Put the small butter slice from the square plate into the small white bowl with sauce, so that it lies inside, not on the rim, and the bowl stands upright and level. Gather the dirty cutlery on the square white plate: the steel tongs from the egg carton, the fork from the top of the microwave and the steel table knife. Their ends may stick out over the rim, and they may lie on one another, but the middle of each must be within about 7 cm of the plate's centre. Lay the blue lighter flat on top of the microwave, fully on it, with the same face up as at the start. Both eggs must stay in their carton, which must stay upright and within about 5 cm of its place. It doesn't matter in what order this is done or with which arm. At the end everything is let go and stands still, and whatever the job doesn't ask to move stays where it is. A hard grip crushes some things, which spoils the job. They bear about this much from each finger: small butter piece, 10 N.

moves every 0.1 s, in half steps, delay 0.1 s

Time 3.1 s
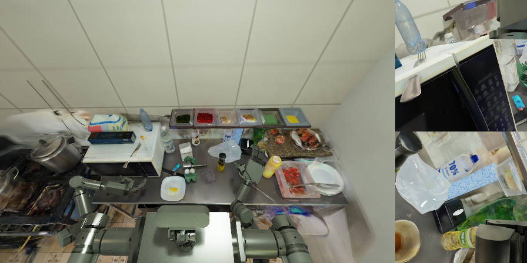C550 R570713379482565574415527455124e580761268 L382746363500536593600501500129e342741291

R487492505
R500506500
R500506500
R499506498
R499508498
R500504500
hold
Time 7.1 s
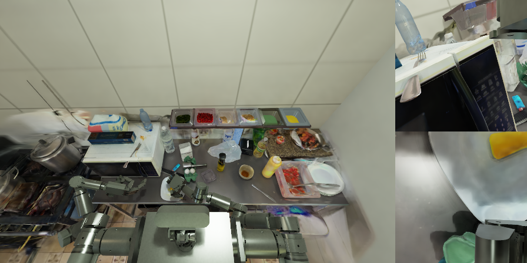C550 R458797364519598497535490407111e555742306 L382746363500536593600501500129e342741291

R496506495
R497504497499500498500
R499504498
R499504498
R499504498e492504484
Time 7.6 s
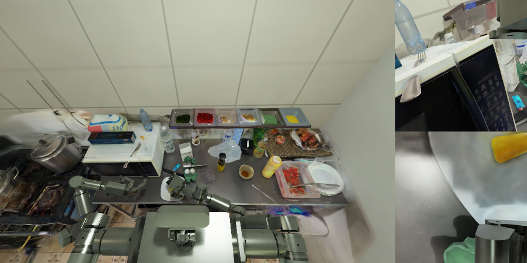C550 R457799363519598496534489407111e553743303 L382746363500536593600501500129e342741291

R499504498e492504484
R496502495
R497504497502500499500
R497504499
R497504499
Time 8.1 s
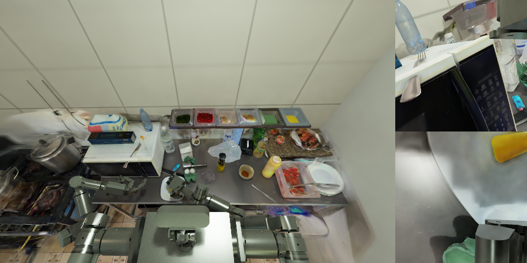C550 R457799363520598497534490407111e552743301 L382746363500536593600501500129e342741291

R499504498
R499504498
R499504498
R499504498499500498500
R497504499
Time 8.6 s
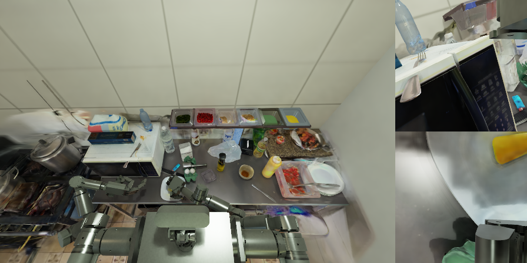C550 R457801362520598497534490407111e551743300 L382746363500536593600501500129e342741291

R498502501
R500504500
R500504500
R500504500
R500504500
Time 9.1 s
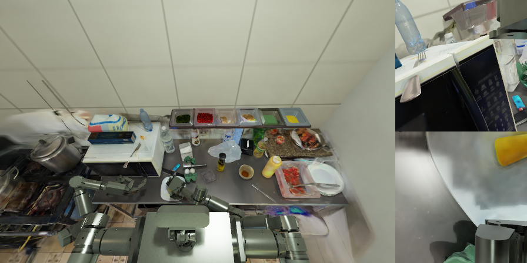C550 R457802362521598497534489407111e551743300 L382746363500536593600501500129e342741291

R500504500
R500504500
R500504500
R500504500
R500504500
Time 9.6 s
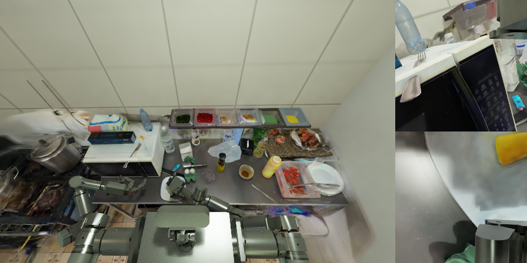C550 R457803362521598497534490407111e550743300 L382746363500536593600501500129e342741291

hold
R500504500
R500504500
R500504500
R499504498
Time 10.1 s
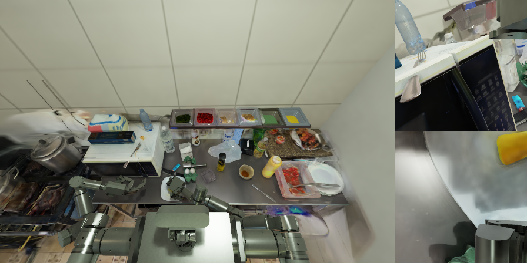C550 R457804362521598497534490407111e550743300 L382746363500536593600501500129e342741291

R500504500
R500504500
R500504500
R500504500
R499504498
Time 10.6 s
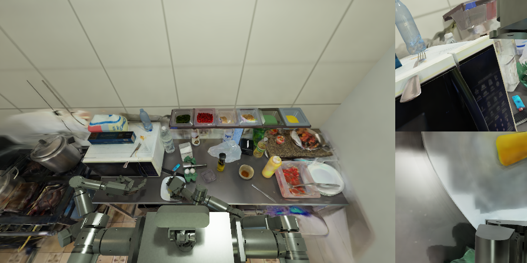C550 R456804363521598497534490407111e549742299 L382746363500536593600501500129e342741291

R499504498
R500500500
R500500500
hold
hold
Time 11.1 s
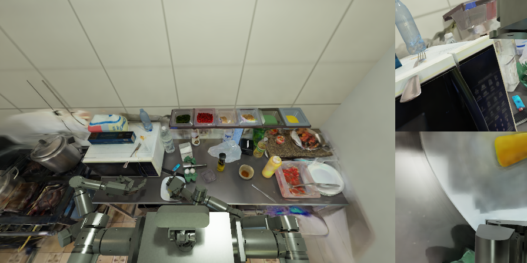C550 R456804362520598497534490407111e549742299 L382746363500536593600501500129e342741291

R499496498502500499500
R499492498503500497500
R500498494497500503500
R500504489490500513500
R499506487493500509500
R493502488501498504500
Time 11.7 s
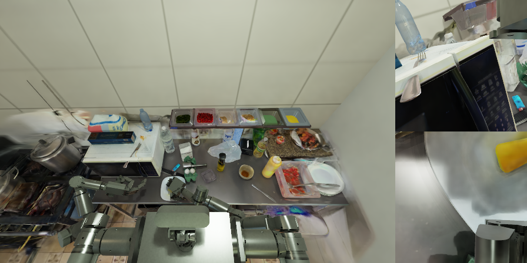C550 R456805360517598494535489407111e551744298 L382746363500536593600501500129e342741291

R492504486503498503500
R492504486501500504500
R494504485505498507500
R497508482509496507500
R499510481509496507500
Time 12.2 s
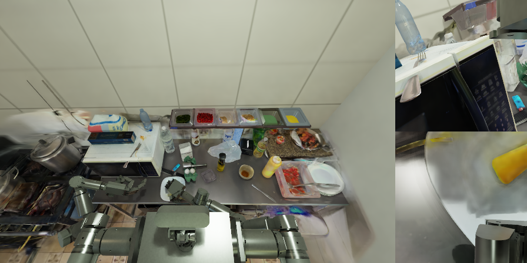C550 R454805357512599498537493407111e551746293 L382746363500536593600501500129e342741291

R500510483507496508500
R502508482505496509500
R502508484505498509500
R503506490
R500502489503498503500e507506491
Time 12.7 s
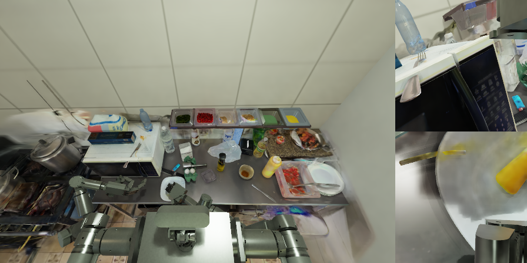C550 R455807353505600504539502408111e553750284 L382746363500536593600501500129e342741291

R502504489e508508488
R506504493504498500500
R503502490
R502502489
R502502489
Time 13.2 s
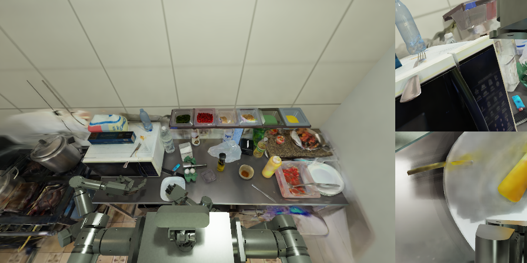C550 R455808350502600505540504408111e553751280 L382746363500536593600501500129e342741291

R502500493
R502500495
R502500495
R502500493
R502500495
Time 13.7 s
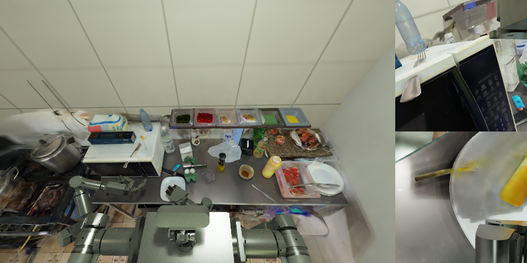C550 R455808348502600506540504408112e555752279 L382746363500536593600501500129e342741291

R502502495
R502502495
R503500497
R503500497
R503502497501498502500
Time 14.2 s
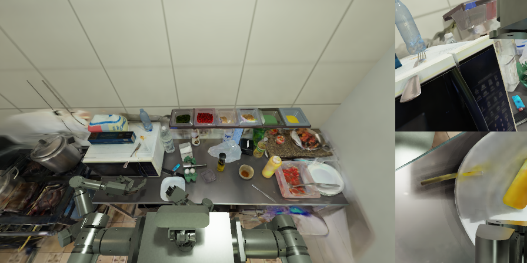C550 R456808347502600505540504408112e556753278 L382746363500536593600501500129e342741291

R503502497500498504500
R502502495
R502502495499500503500
R503502497
R503502497500500504500
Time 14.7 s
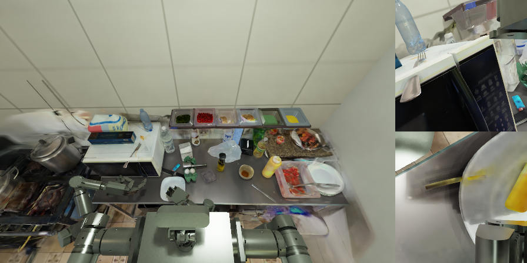C550 R456808346499600505541505409112e557754277 L382746363500536593600501500129e342741291

hold
hold
hold
hold
hold
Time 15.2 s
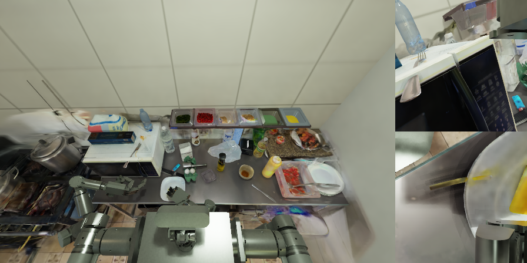C550 R457809346498600505541505409112e557754276 L382746363500536593600501500129e342741291

R498498505494500500500
R496496512487500501500
R498496511491500499500
R500500511
R498500511
R496500512
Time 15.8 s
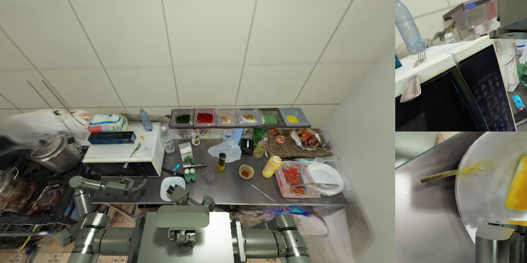C550 R456808348498600498540500409112e558754283 L382746363500536593600501500129e342741291

R498500507
R501500504503508501500
R502502506503514503500
R500500504501516502500
R498496505501516502500
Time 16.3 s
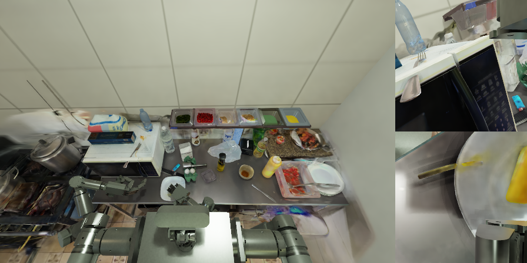C550 R457808350496600500534501406111e553751277 L382746363500536593600501500129e342741291

R500496504501514504500
R497496503502512506500
R498500501500508504500
R497498497496506506485
R503500497499502503485
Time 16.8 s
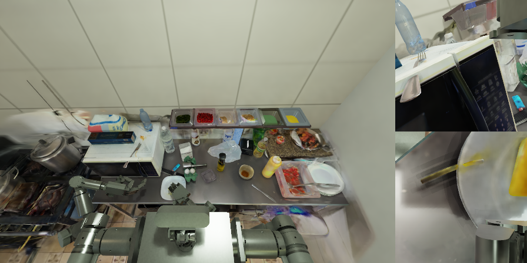C550 R457808351495600502524503403103e543745269 L382746363500536593600501500129e342741291

R503500497501500502505
R503502497
R504500499501500497495
R503500497503500497495
R503500497503500497500
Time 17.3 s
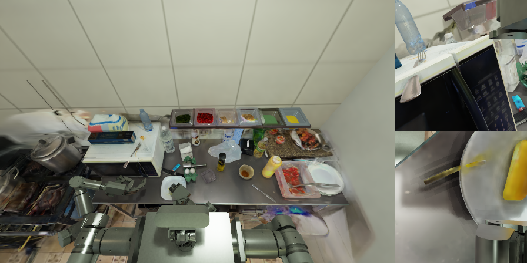C550 R458808351495600503524504403092e543745268 L382746363500536593600501500129e342741291

R503500497500500496500e506504498
R503500497502500495493
R501498497501502497493
R502500499503502497496
R500502500503500497493
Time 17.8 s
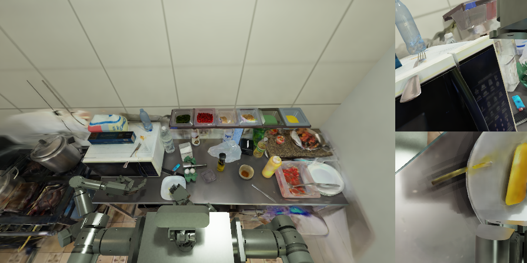C550 R459808350500600505524505403080e543745267 L382746363500536593600501500129e342741291

R498500501502500499496
R498500501503498501495
R500502500503500497491
R500502500506502489494
R497500499507500495495
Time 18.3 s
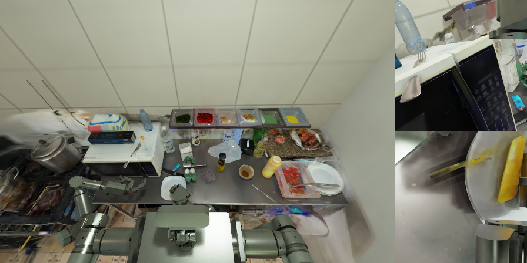C550 R459809350504599510524508403063e543745267 L382746363500536593600501500129e342741291

R501502502508498503494
R503502503505498502500
hold
hold
hold
